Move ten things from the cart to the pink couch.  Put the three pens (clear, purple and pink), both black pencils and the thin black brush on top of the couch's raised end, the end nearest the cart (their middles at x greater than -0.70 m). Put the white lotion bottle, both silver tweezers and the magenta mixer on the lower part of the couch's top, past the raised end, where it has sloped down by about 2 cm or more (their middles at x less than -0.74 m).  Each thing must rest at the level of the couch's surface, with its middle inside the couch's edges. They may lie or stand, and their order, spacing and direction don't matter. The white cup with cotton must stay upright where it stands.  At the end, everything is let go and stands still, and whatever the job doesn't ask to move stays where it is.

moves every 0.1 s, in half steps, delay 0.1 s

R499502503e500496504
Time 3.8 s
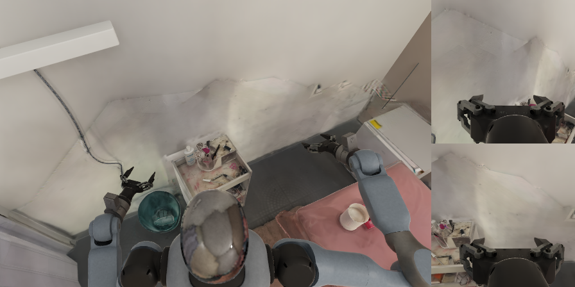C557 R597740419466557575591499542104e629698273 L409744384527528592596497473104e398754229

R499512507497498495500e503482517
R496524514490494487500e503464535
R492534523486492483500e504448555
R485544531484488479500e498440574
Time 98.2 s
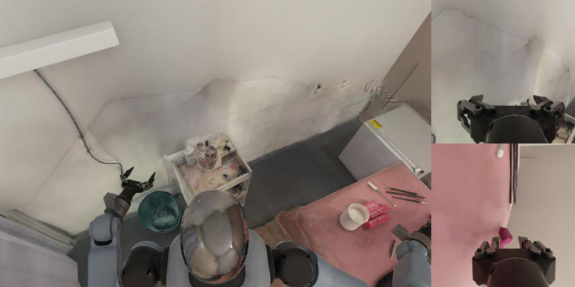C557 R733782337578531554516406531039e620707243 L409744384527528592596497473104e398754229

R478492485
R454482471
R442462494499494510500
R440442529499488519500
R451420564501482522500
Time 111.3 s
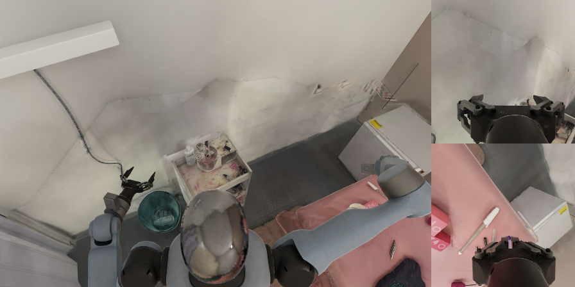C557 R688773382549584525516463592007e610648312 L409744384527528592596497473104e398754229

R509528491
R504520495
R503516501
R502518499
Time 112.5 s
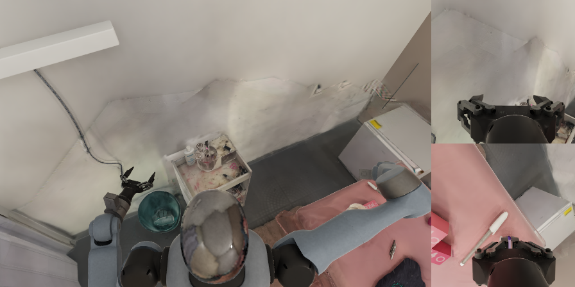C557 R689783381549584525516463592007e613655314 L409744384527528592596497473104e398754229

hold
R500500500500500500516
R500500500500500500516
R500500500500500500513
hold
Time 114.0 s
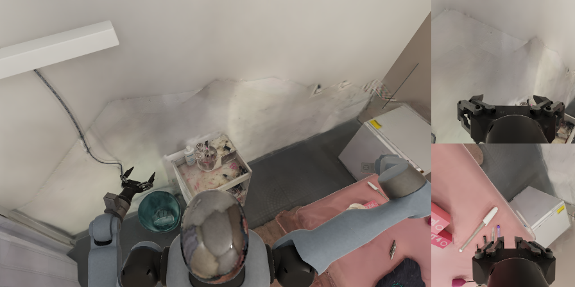C557 R686770382549583525516463591022e609645311 L409744384527528592596497473104e398754229

R495504496
R495504496
R495504496
R496504497
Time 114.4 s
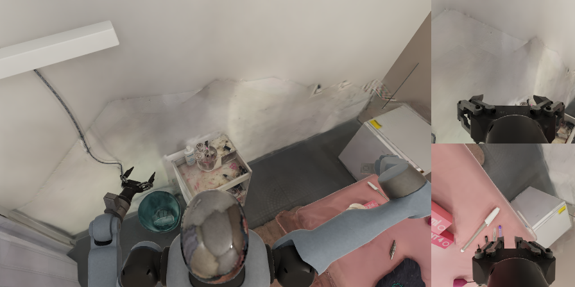C557 R686770381549584525516463592022e609645311 L409744384527528592596497473104e398754229

hold
hold
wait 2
R490500515503498501500e497500504
R459500557508494507500e488500523
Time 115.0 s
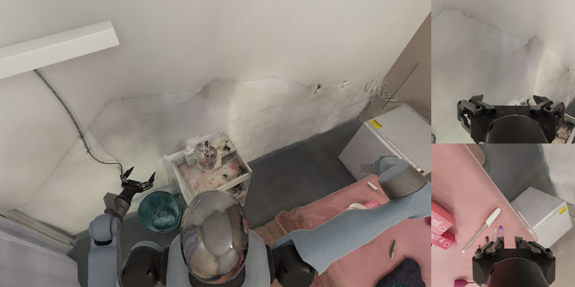C557 R685771381548584525516463591022e608645312 L409744384527528592596497473104e398754229

R412504616515486515500e474502551
R358510672521478521500e460508575
R299528702523474528500e449520597
R232554713524470539500e436536611
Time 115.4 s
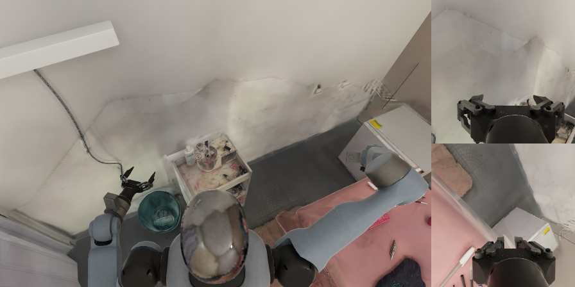C557 R662773407533585540513454588022e603646321 L409744384527528592596497473104e398754229

R325540626514480524500e460528571
R290556611511480533500e454542574
R185582633517480555500e436570598
R247560596511482540500e447552573
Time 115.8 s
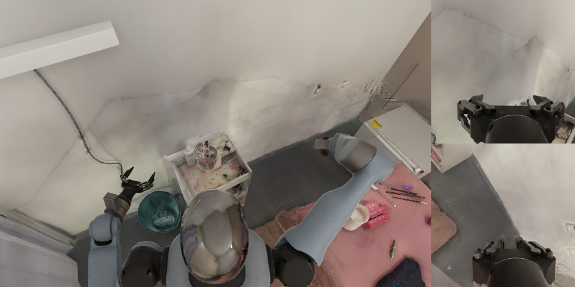C557 R614783438503584554514446583022e593654338 L409744384527528592596497473104e398754229

R246566558506486543500e449566565
R164578555509492566500e433598577
R229560528504488548500e443572557
R265554499499498547500e451578544
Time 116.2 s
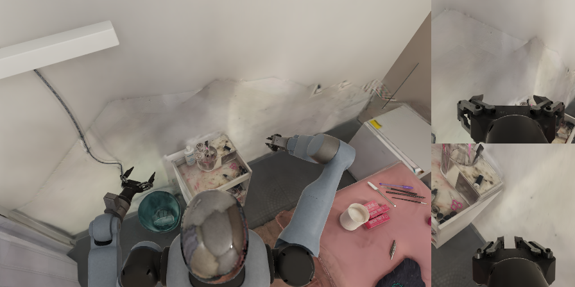C557 R552797452466574558527448581022e580669354 L409744384527528592596497473104e398754229

R227546500499508563500e442602544
R276542477495498544500e448576534
R332528475494506538500e459568521
R334516486494516547500e457580517
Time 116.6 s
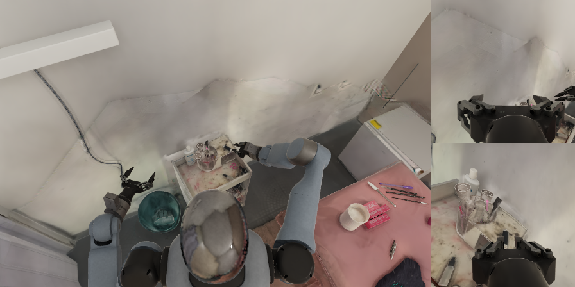C557 R508804451445559559545462581022e570685361 L409744384527528592596497473104e398754229

R311526457490508547500e450582517
R399516476492506527500e472550507
R469504499498504508500e489520501
R496498505
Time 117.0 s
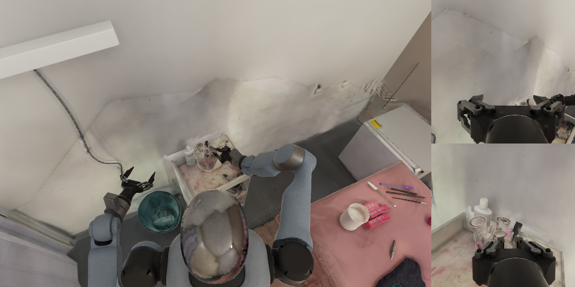C557 R481807445435548560558480579022e563696364 L409744384527528592596497473104e398754229

R500498504
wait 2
R484508516
R471518526503500498500
R471516518
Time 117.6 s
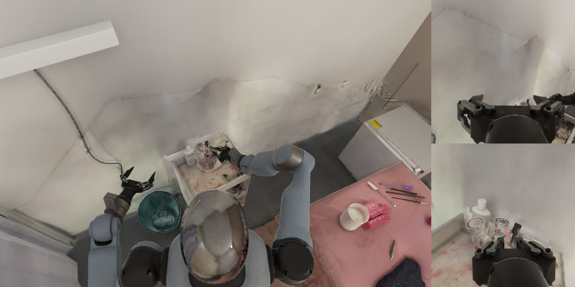C557 R479808448436547560558479579022e562698364 L409744384527528592596497473104e398754229

R481516515
R485514518e496528497
R481514515e496528497
R488512511
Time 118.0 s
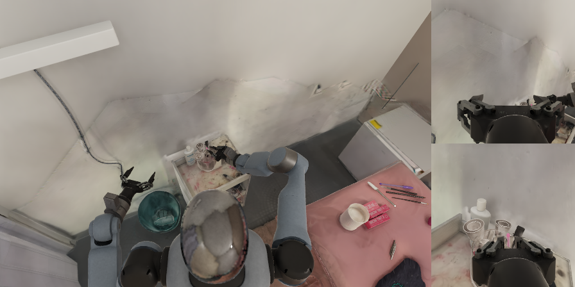C557 R475811451436547561558478579022e558703364 L409744384527528592596497473104e398754229

R491510512
R487508510
R488508507
R489508509
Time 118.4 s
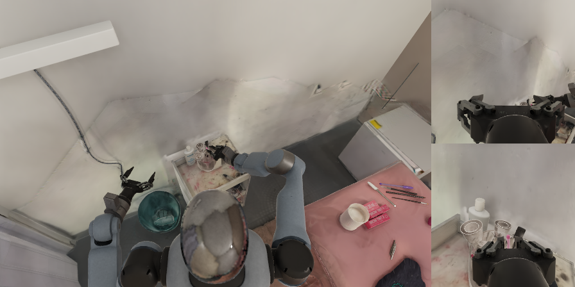C557 R473812453436547561558478578022e557706364 L409744384527528592596497473104e398754229

R490508506
R495506503
R498504501
hold
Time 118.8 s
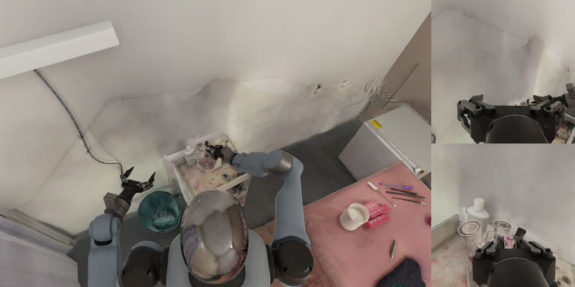C557 R472813454436547561558478578022e555708364 L409744384527528592596497473104e398754229

R496502497
R496502497
R496502497
R498502497
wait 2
R499502498499500498478
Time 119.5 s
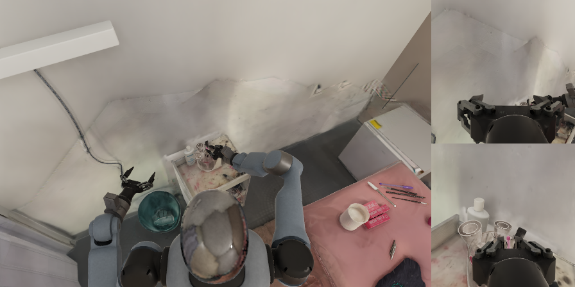C557 R472813454436547561558478578022e555708364 L409744384527528592596497473104e398754229

R500502500499500498478
R498498501500500500487
R500498500500500500494
R500498500500500500494
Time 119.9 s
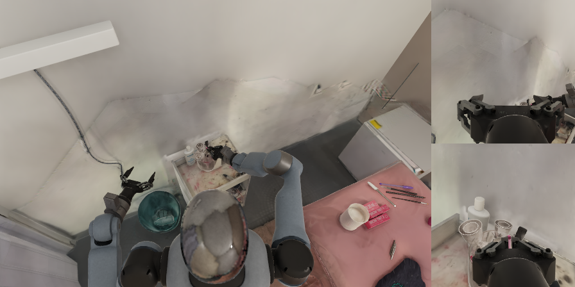C557 R471814454436548561558478578007e555707364 L409744384527528592596497473104e398754229

R500498500500500500494
R496476497
R493454495
R488430491
R489424488
R487414485
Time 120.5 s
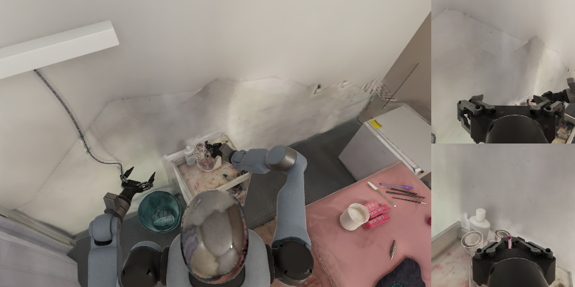C557 R470804453437548561558478578007e558699365 L409744384527528592596497473104e398754229

R488410484e539436492
R496406484e546438488
R503406485
R512408484
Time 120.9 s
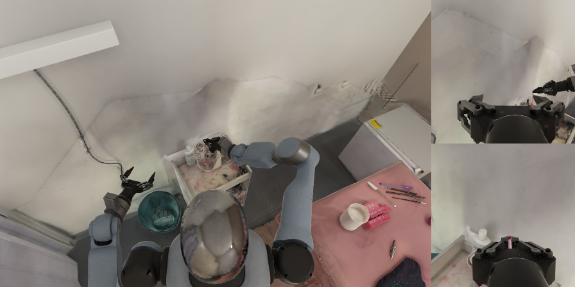C557 R469785450437548561558478578007e564685363 L409744384527528592596497473104e398754229

R519408485
R516446491
R504480495
R499506494
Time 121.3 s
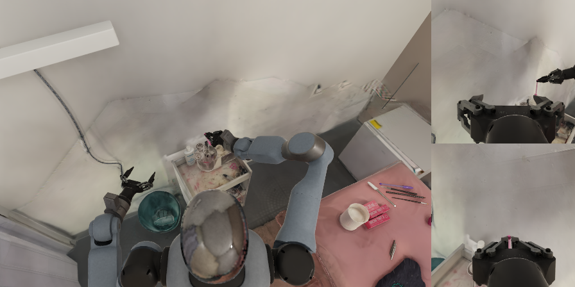C557 R471771449436547561558478578007e570674360 L409744384527528592596497473104e398754229

R502504499
R503504501
R503504501
hold
hold
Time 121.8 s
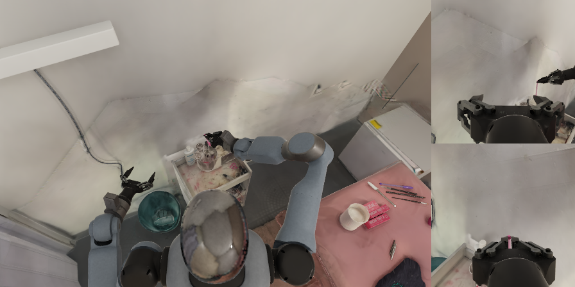C557 R471772448436548561558478578007e570674360 L409744384527528592596497473104e398754229

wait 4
R511500503501498497494e503496498
R540504514506496490494e510492494
R588508533510492481494e523484487
R637512544511488471494e533476481
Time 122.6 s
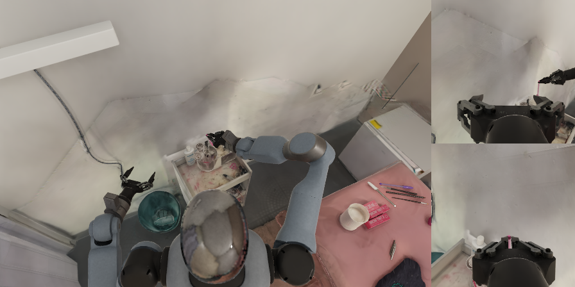C557 R476773449437550559554474580007e572673359 L409744384527528592596497473104e398754229

R689516550511486459494e543470474
R734522545508486449494e549466468
R784528531502488442494e555466462
R827528507493490435494e558466456
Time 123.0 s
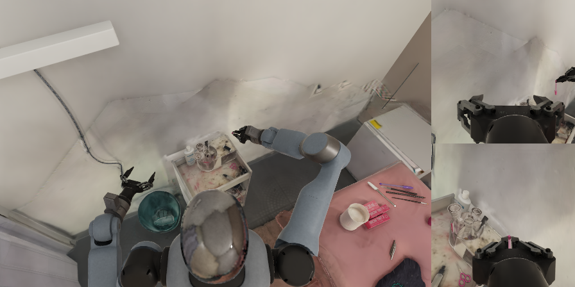C557 R516779455448565555533456584007e580668354 L409744384527528592596497473104e398754229

R706510504496498461494e533480472
R725502484491500459494e533480470
R808508432476496440494e544476459
R753494461488506458494e538484465
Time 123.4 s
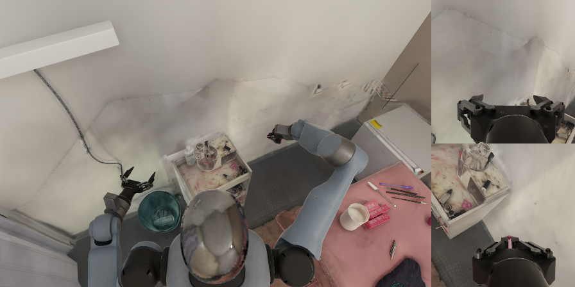C557 R569784450473585545510456589007e589664347 L409744384527528592596497473104e398754229

R741482436483508461494e534486467
R799474376465506446494e537482459
R740470413480512461494e533488465
R710460400479514466494e528492468
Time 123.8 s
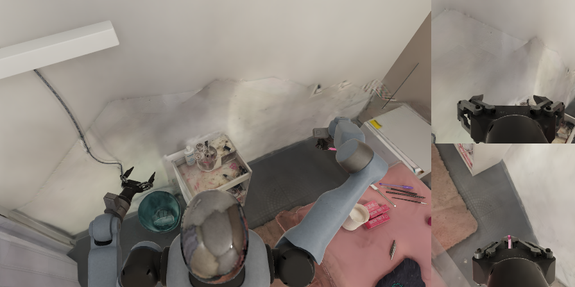C557 R627782432506595529503470595007e597660339 L409744384527528592596497473104e398754229

R742444351465514458494e530490463
R688452390478516469494e526494469
R643454399479514475494e520496475
R647440378473512472494e518494474
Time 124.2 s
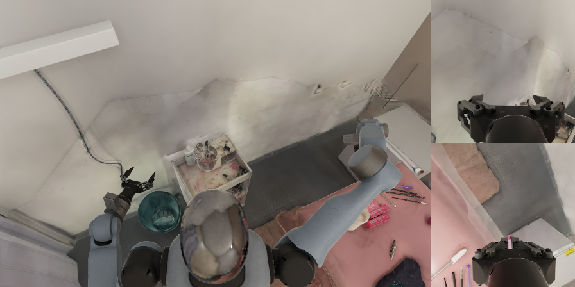C557 R666774408530595509507488599007e603659332 L409744384527528592596497473104e398754229

R652438371478518473494e522494469
R583462423487510485494e513496481
R528480477494502494494e503498494
R504494500
